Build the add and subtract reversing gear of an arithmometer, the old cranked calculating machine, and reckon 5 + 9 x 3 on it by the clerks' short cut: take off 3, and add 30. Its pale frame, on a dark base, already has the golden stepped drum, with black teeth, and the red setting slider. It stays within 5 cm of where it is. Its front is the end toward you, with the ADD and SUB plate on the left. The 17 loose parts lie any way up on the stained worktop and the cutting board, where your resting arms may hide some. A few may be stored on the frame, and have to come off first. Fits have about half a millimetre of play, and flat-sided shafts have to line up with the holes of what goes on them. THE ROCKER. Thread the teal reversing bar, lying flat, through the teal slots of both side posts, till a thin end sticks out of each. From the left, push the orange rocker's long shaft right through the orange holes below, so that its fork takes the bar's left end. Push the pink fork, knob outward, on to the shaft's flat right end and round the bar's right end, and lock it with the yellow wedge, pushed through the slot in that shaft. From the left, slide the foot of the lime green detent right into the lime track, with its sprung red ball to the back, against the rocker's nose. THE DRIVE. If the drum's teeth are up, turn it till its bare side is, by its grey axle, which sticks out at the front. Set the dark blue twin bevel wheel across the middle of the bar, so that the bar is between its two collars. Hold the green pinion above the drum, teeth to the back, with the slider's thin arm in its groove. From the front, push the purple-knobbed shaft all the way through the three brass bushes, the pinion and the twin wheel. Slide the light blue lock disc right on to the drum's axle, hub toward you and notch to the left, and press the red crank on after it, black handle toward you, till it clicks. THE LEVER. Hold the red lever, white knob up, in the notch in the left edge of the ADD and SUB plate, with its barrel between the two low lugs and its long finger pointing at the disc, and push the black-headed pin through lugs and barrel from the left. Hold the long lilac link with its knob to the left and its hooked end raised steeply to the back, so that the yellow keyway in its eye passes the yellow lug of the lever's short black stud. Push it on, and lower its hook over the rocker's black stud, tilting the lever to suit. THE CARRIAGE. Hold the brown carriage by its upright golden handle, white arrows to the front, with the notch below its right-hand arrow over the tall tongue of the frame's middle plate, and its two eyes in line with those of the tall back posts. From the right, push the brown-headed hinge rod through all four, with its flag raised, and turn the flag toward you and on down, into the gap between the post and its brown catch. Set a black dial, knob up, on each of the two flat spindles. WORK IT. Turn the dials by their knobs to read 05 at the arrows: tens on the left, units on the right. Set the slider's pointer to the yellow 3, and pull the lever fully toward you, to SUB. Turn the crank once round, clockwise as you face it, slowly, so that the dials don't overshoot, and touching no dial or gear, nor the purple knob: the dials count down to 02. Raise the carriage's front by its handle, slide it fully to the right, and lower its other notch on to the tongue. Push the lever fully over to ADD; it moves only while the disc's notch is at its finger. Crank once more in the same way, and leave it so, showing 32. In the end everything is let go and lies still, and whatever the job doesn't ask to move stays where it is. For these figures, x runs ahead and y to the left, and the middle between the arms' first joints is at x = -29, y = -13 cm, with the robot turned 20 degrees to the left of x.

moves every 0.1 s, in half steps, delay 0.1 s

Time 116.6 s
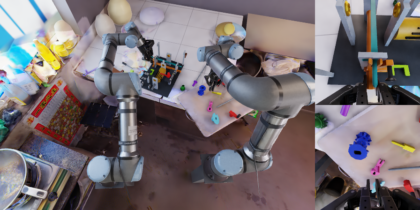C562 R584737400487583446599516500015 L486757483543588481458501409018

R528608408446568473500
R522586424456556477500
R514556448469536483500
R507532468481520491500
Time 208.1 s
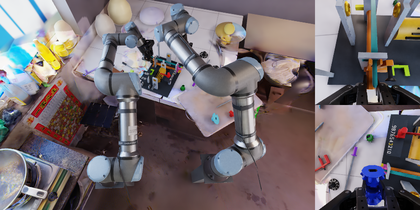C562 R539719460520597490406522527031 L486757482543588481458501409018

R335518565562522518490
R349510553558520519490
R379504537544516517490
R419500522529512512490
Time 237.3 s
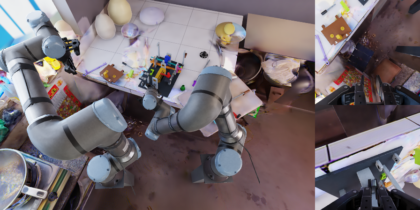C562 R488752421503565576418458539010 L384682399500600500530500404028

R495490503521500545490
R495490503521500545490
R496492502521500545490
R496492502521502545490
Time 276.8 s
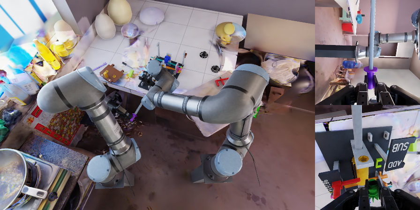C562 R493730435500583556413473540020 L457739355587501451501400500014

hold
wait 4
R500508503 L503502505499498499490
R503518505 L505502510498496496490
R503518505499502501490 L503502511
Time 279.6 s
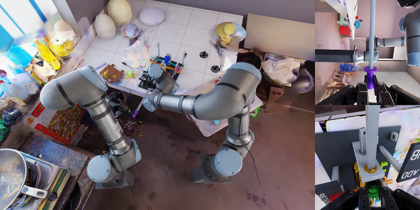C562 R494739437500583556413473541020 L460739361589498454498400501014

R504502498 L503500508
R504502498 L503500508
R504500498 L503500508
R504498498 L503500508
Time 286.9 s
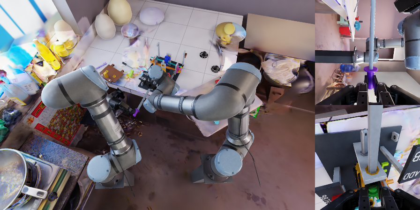C562 R495740436501582557414472542020 L461739363589498454498400501014

R499498501
R500498503
R501496501
R503496500
R504498498
R504498498
R505498497
R505498497
R505498497
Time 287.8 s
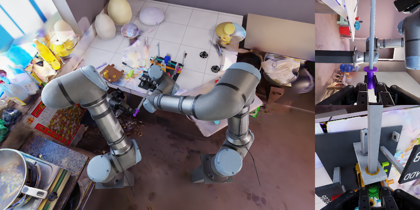C562 R495740436501583556414472542020 L461739363589498454498400501014

R507498498
R506498500
R506498500
R506498500
R506498500
R506498500
R506498500
R506498500
R506498500
R506498500
R506498500
R506498500501502499490
R503498500501502496490
R501498501502502494490
R500498500502504494490
R499498501502504494490
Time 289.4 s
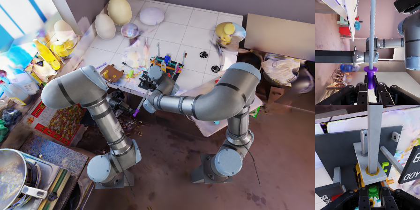C562 R495740436502582557413473542020 L461739363589498454498400501014

R497498500502504494490
hold
R496498499
R497500497
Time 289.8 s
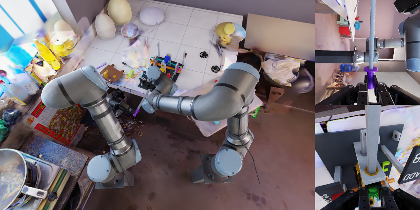C562 R495740436505582558414475543020 L461739363589498454498400501014

R497500497
R497500497
R498500496
R498500496
R498500496
R498500496
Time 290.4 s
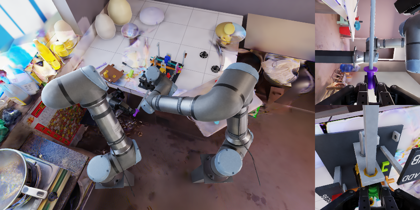C562 R494740436505581558414475543020 L461739363589498454498400501014

hold
hold
hold
hold
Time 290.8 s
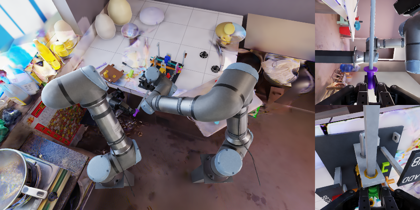C562 R494740435505581558413475543020 L461739363589498454498400501014

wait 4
R501500501
R500500503
R502500504
R502500504
hold
R501500501
R503500500
R504502498
R504502498
R505502497
R505502497
R505500497
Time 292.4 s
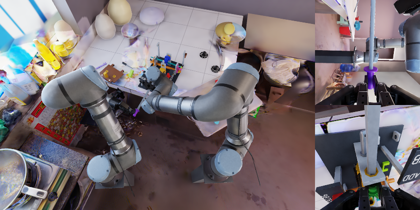C562 R495740436505581558414475543020 L461739363589498454498400501014

R505500497
R505500497
R507500498
R507500498
R507500498
R507502498
R506502500
R506502500
R506502500
R506502500
R506502500
R506502500
R506502500
R504502498
R503502500503500497490
R501502501504502496490
R499502501505502494490
R499502501505502494490
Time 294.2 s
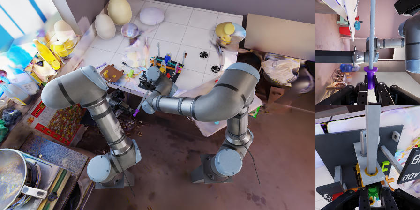C562 R495739436505581559413474543020 L461739363589498454498400501014

R497502500504502496490
R497502497
R496502496
R497502495
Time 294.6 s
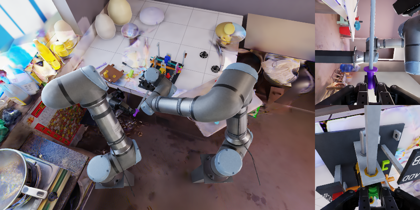C562 R495739436507580560413475543020 L461739363589498454498400501014

R497502495
R500502494
R502502494
R502502494
R504502496
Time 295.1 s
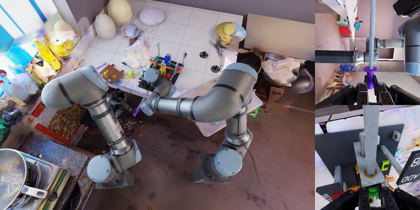C562 R494739435507580560413475543020 L461739363588498454498400501014

R504500496
R504500496
R504500496
R505500497
R505502497
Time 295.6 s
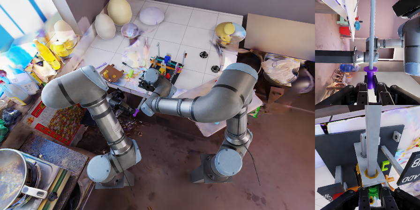C562 R494739435507579560413475543020 L461739363588498454498400501014

R505502497
R506502500
R506502500
R506504500
R506504500
R506504500
R506504500
R506504500
R506504500
R506504500
R506504500
R506504500
R504504501
R501504501501502496490
hold
R499504501
R497504503
R497504503
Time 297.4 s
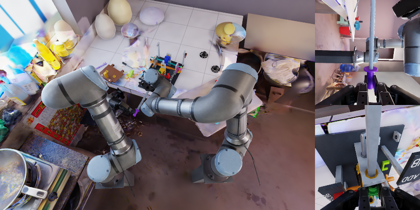C562 R494739435508579561413475543021 L461739363589498454498400501014

R497504503
R497504503
R499502501
hold
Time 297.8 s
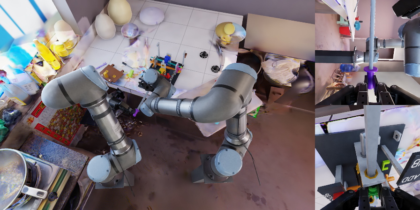C562 R494739435509579561413476544021 L461739363589498454498400501014

R500502500
R503502500
hold
R504502498
R504502498
R505502497
R505502497
R507502495
R507502495
R507502495
R505500497
R503500497
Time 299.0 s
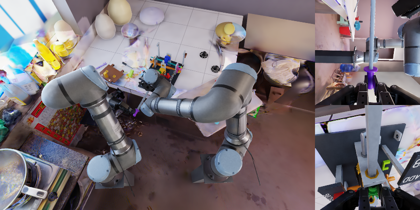C562 R495739435509579561413476544021 L461739363589498454498400501014

R503500497
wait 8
R504500498501500496490
R504500498502502494490
R504500501502502491490
R504500501501502490490
R503500503501502490490
R503500503501502490490
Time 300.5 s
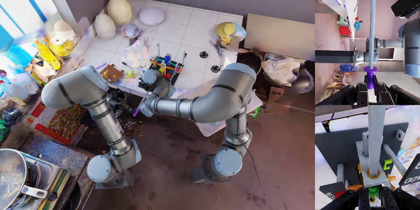C562 R495740435512578561413479544021 L461739363589498454498400501014

R501500501502502491490
R501500501501502493490
hold
hold
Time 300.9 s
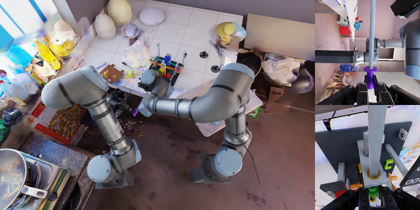C562 R496740435515577561413482545021 L461739363589498454498400501014

hold
hold
hold
hold
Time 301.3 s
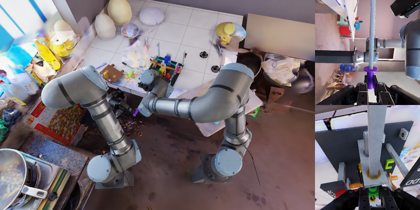C562 R496740435516577561412483545021 L461739363589498454498400501014

hold
R500498500500500503490 L503502508
L505502515
R500498500499500504490 L508502521
L511502523
L511502523
L510502522
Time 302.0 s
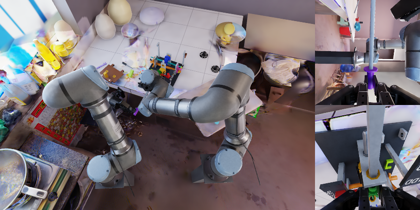C562 R495740435515578561413482545021 L462739365589498454498400501014

L510502522
L507500517
L507500517
L506500514
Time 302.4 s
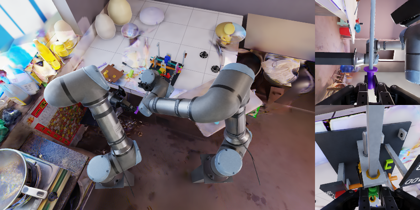C562 R495740435515578561413481545021 L463739367589498454498400501014

L506500514
L506500511
L506500511
L505502510
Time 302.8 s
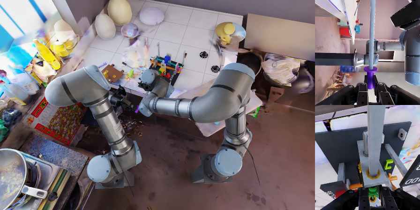C562 R495740435515578561413481545021 L464739369589498454498400501014

L505502510
L505502510
L503500508
L503500508
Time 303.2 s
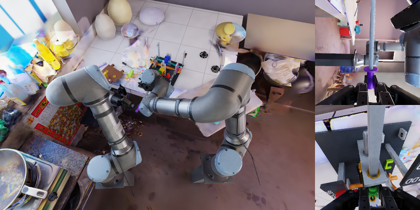C562 R496739435515578561413481545021 L464739370589498454498400501014

L503500508
L505500507
L505500507
L505500507
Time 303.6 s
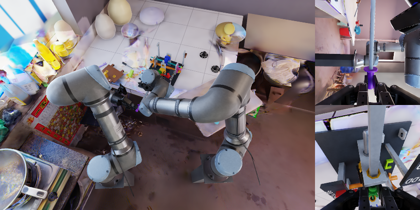C562 R496739435515578561413481545020 L464739371589498454498400501014

L505500507
L503502508
L505502510
L505502510
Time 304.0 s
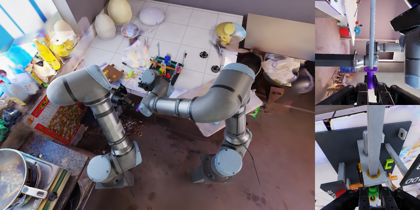C562 R496739435515578561413481545020 L465739371588498453498400501014

L505502507
L503500505
hold
hold
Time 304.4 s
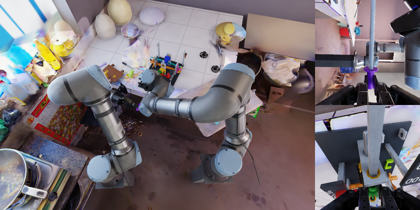C562 R496739435515578561413481545020 L465739372588498453498400501014

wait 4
L503500508
L508500518
L511500526
L515500532
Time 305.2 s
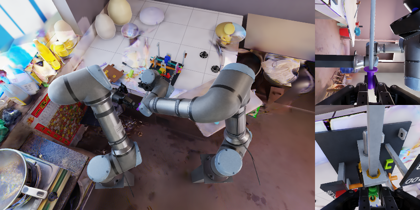C562 R496739435515578561413481545020 L466739374588498453498400501014

L516500536
L518500537
L518500537
L518500537
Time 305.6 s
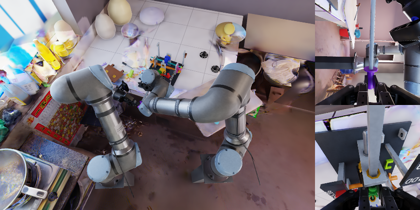C562 R496739435515578561413481545020 L468739378588498453498400501014

L518500537
L518500537
L518500537
L518500537
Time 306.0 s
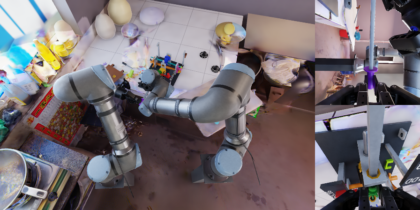C562 R496739435515578561413481545020 L470739382588498453498400501014

L514500529
L513500528
L511500526
L511500523
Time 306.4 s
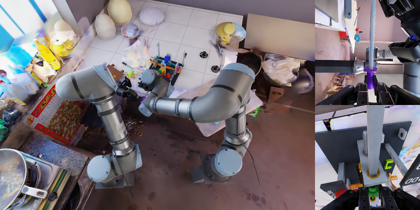C562 R496739435515578561413481545020 L472739386588498453498400501014

L511500523
L510500522
L510500522
L510500519
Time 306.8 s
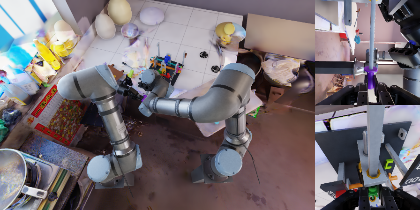C562 R496739435515578561413481545020 L473739389588498453498400501014

L508500518
L507500517
L506500514
L505500512
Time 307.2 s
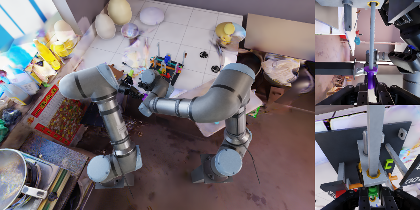C562 R496739435515578561413481545020 L474739391588498453498400501014

L505500512
L505500510
L505500510
L503500508
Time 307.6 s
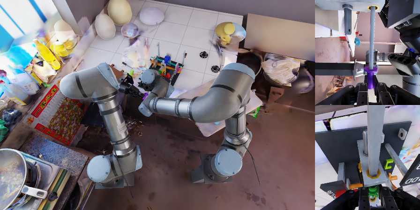C562 R496739435515578561413481545020 L475739393588498453498400501014

L503500508
L503500508
L503500508
L503500505
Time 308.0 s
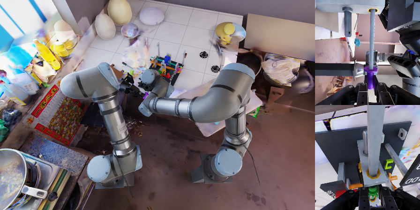C562 R496739435515578561413481545020 L475739394588498453498400501014

L503500505
L503500505
L502500507
L503500508
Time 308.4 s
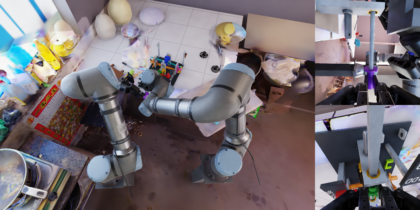C562 R496739435515578561413481545020 L476739394588498453498400501014

L503500508
L503500508
L502500507
L502500507
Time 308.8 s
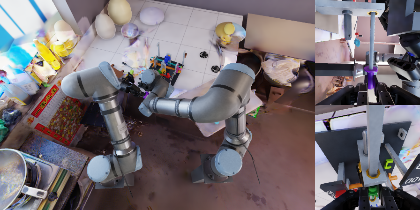C562 R496739435515578561413481545020 L476739395588497453498400502014

L500502506
L502502504
L502502504
L502502504
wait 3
R500500500500500500514
R500500500500500500509
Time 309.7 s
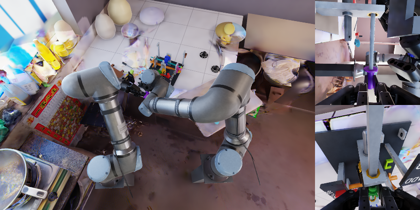C562 R496739435515578561413481545020 L476739395588497453498400502014

R498492493500500500509
R496482486500500500509
R494472479500500500508
R494464473
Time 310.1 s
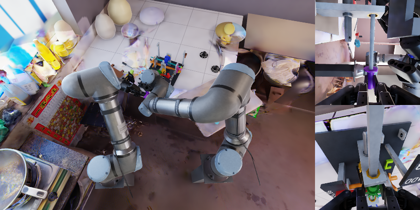C562 R495739435515578561413481545030 L476739395588497453498400501014

R494462471
R501464469 L499500501
R506466466 L500498503
R513468464 L502498504
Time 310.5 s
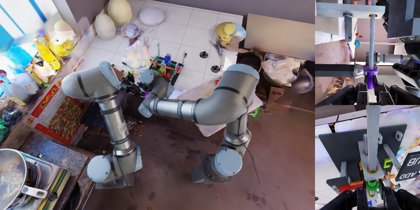C562 R495735431515578561413481545029 L476739396588498453498400501014

R518470462 L503498505
R515478471 L503500505
R521484473500504500500 L503500505
R527490476 L503500503
